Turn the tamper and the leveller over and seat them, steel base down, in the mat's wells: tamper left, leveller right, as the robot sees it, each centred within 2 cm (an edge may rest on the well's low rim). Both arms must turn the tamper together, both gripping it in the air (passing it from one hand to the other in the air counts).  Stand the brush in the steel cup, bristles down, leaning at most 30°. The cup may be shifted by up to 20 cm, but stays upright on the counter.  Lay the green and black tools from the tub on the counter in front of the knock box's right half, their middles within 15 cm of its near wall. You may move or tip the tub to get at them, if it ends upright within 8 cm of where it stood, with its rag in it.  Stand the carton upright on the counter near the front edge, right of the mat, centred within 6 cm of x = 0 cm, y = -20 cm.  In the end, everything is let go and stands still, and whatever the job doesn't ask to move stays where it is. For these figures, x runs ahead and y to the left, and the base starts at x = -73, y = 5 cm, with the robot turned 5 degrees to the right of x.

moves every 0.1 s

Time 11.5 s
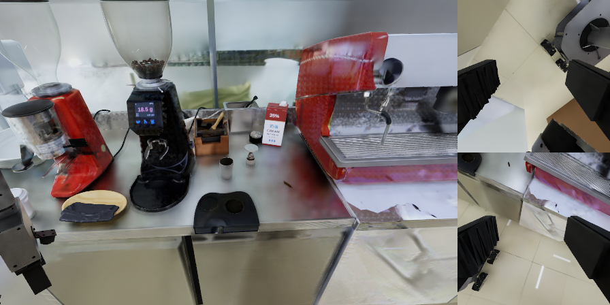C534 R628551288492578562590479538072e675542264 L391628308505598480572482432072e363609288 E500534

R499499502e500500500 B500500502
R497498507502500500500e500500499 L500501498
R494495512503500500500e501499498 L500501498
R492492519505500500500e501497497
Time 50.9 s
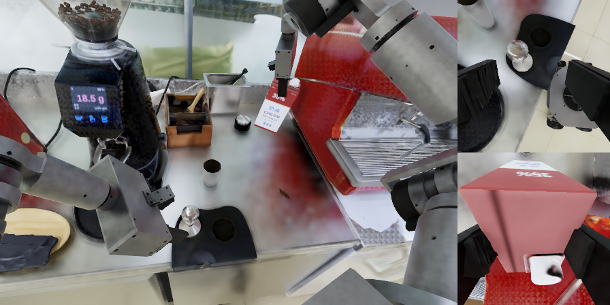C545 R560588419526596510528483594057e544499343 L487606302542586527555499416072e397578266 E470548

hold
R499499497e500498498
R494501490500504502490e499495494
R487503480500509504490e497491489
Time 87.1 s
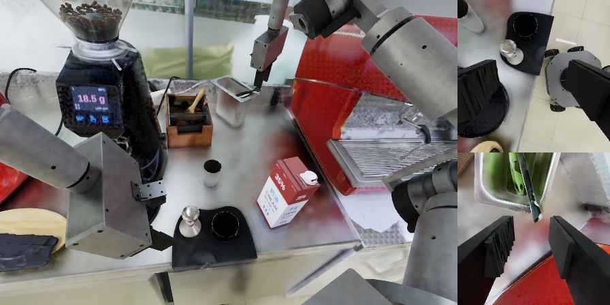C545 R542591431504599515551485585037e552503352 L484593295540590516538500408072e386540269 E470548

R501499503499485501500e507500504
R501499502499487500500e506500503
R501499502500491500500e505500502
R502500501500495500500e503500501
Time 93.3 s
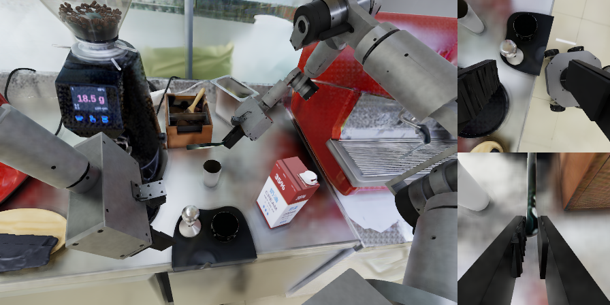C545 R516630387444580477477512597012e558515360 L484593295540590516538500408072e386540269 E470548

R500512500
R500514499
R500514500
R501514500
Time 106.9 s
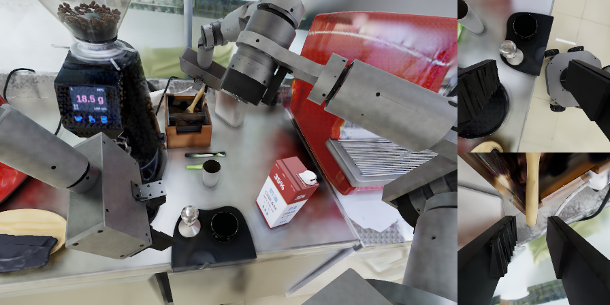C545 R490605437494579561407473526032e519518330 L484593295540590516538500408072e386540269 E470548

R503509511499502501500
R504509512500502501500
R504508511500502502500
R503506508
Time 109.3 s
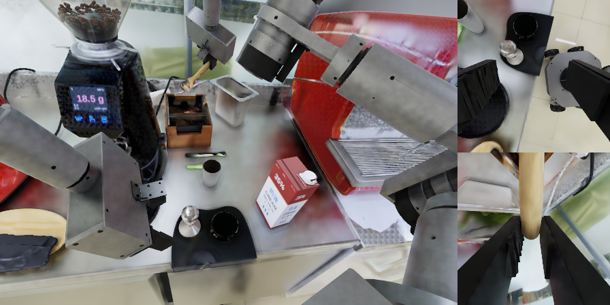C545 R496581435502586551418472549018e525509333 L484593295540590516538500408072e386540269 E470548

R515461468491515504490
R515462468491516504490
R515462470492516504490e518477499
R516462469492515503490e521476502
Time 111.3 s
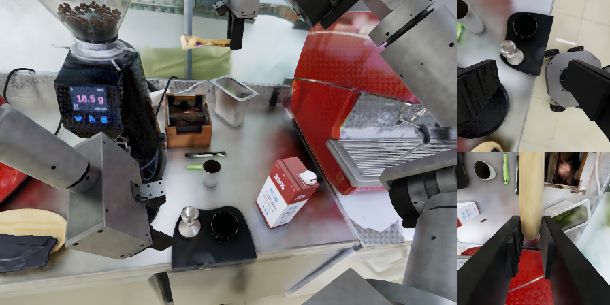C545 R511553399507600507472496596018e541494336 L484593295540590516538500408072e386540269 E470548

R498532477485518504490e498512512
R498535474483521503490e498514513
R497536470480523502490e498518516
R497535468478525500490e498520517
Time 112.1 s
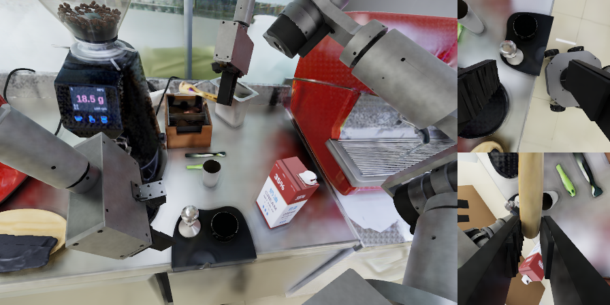C545 R508580370488582444547555569018e540509348 L484593295540590516538500408072e386540269 E470548

R495518466470529490490e502524515
R495513469470527489490e503524515
R495509473469526488490e504524514
R495505478469524488490e504524513
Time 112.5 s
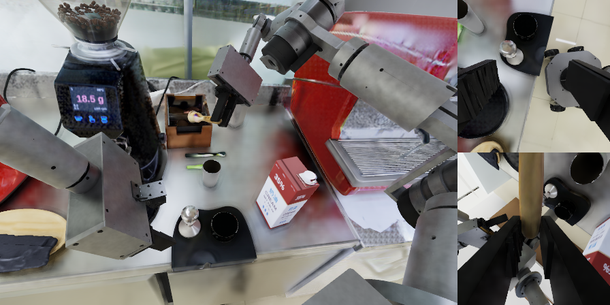C545 R505585358470553421576564513018e541519354 L484593295540590516538500408072e386540269 E470548

R496503482469523487490e505524512
R497501487470520486490e505522510
R497499491471518487490e506522510
R498499494471516488490e506521509
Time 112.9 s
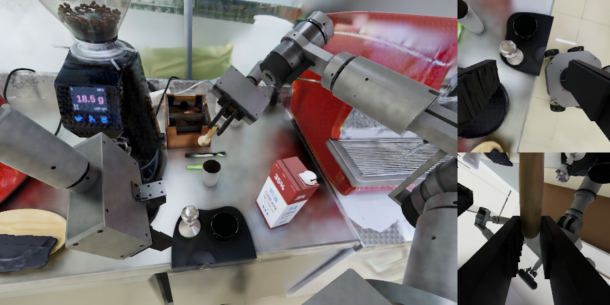C545 R504585352452523415583541463018e543528358 L484593295540590516538500408072e386540269 E470548

R499498497473514490490e506520508
R500498499476512491490e506517507
R501499501479509492490e506515505
R501499502482507493490e505513505
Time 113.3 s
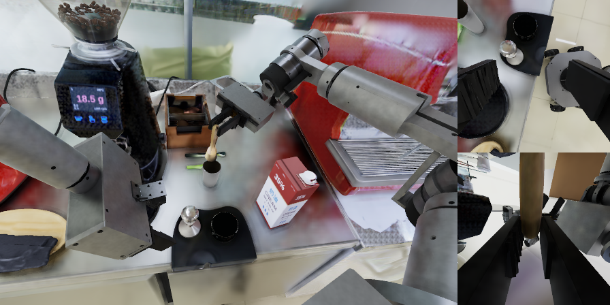C545 R503584352439501421579513440018e546535361 L484593295540590516538500408072e386540269 E470548

R502499502485506495490e504511503
R502499501490504497490e503508502
R501500501494502498490e502504501
Re501502501
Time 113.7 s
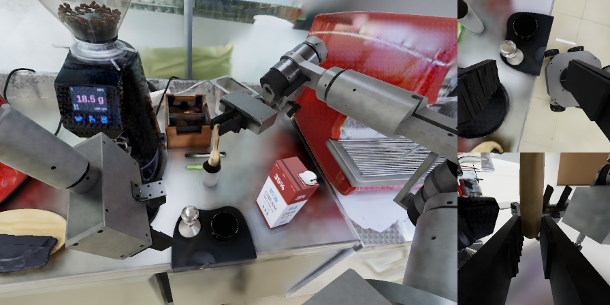C545 R504584353434494425575501434017e547538362 L484593295540590516538500408072e386540269 E470548

hold
hold
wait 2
R500503499
R501506500
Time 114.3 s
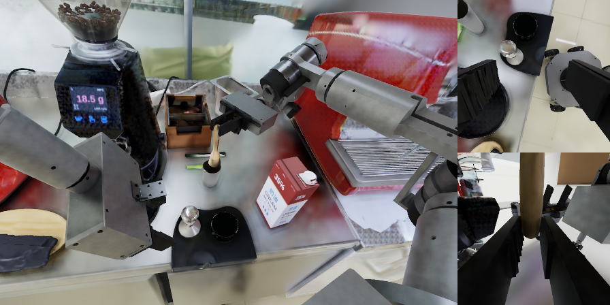C545 R504585353434493425575500434017e547539362 L484593295540590516538500408072e386540269 E470548

R501510500
R500513500
R500514500
R500514499
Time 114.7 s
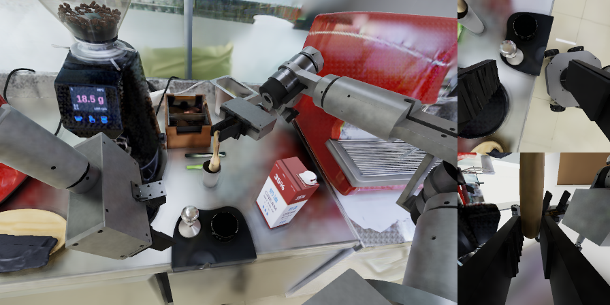C545 R505590353434493425575499434017e547544363 L484593295540590516538500408072e386540269 E470548

R500514499
R500514500
R500513500
R501513500
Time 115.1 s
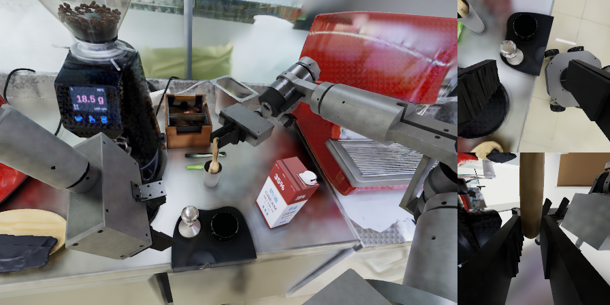C545 R505596353434493425575500434017e548549363 L484593295540590516538500408072e386540269 E470548

R501513500
R500514500
R500514500
R501514499
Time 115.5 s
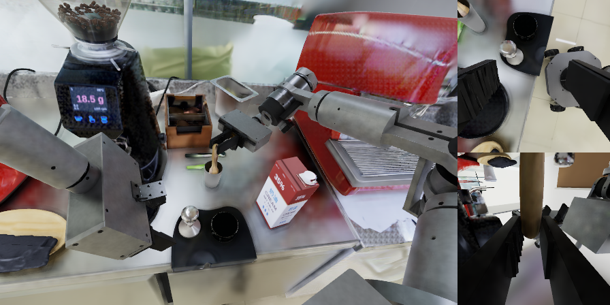C545 R505602353434493425575500434017e549555363 L484593295540590516538500408072e386540269 E470548

R500514499
R500513500
R500507500
hold
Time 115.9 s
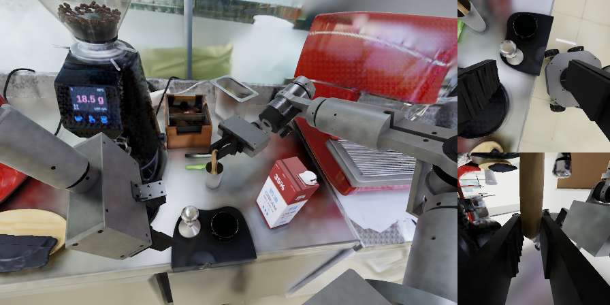C545 R505606353434493425575500434017e550559363 L484593295540590516538500408072e386540269 E470548

R500500500500499500529
R500500500500499500529
R500500500500500500514
hold
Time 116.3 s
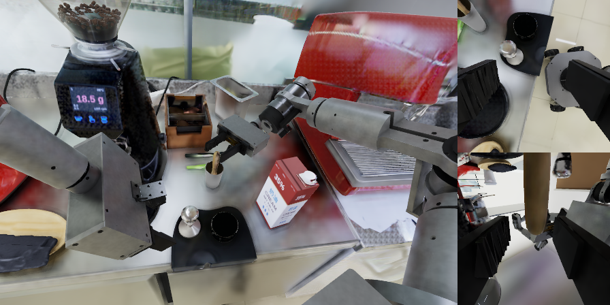C545 R505606353435494425576500434046e550559363 L484593295540590516538500408072e386540269 E470548

hold
hold
R507479507
R513459515
R517456522
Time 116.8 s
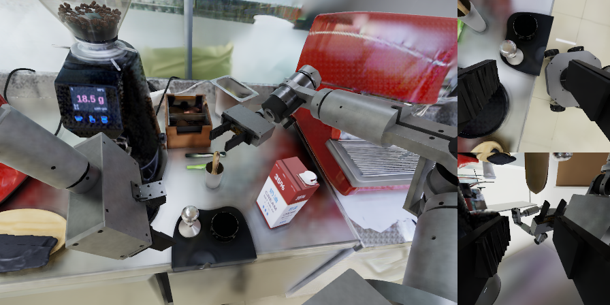C545 R508595357435493425576500435046e552552364 L484593295540590516538500408072e386540269 E470548

R521457526
R512477515
R503495503
hold
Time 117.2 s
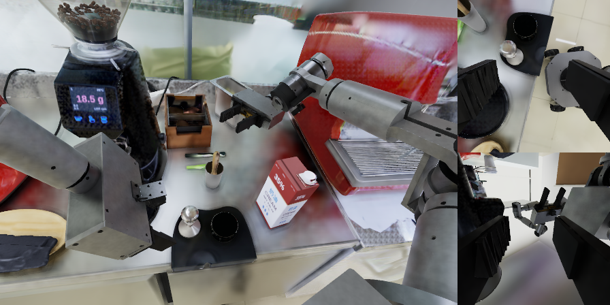C545 R513586363435493425576500434046e556547367 L484593295540590516538500408072e386540269 E470548

hold
hold
hold
hold
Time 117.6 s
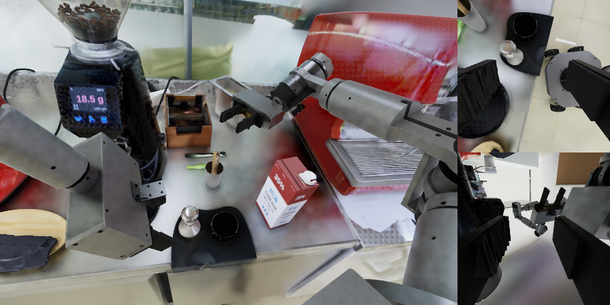C545 R513586363435493425576500434046e556547367 L484593295540590516538500408072e386540269 E470548

hold
hold
hold
hold
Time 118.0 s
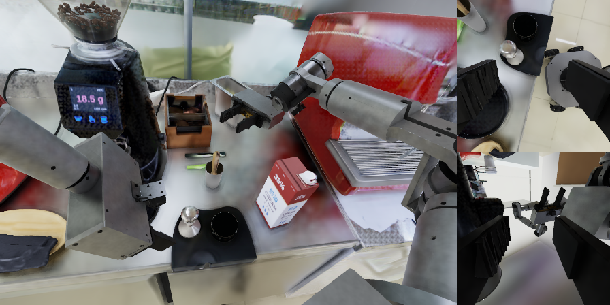C545 R513586363435493425576500434046e556547367 L484593295540590516538500408072e386540269 E470548

hold
hold
hold
hold
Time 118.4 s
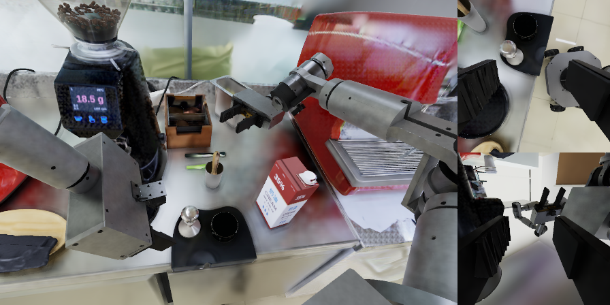C545 R513586363435493425576500434046e556547367 L484593295540590516538500408072e386540269 E470548

done
